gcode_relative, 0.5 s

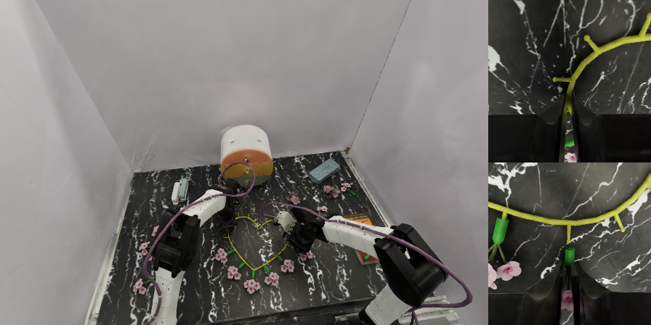R 273 -151 26, 23 30 -93, 79 -61 0, 9. L 373 110 15, 14 1 -99, 3 -100 0, 5. Camera -93 58 892, 69 -4 -72, -8 -100 -3

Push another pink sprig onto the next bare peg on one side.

T1 G91 G1 X0.8 Y1.8 Z-0.7 A0.2 B-0.5 C-0.1 S0.0
T2 G91 G1 X0.0 Y0.0 Z0.0 A0.0 B0.0 C0.0 S0.0
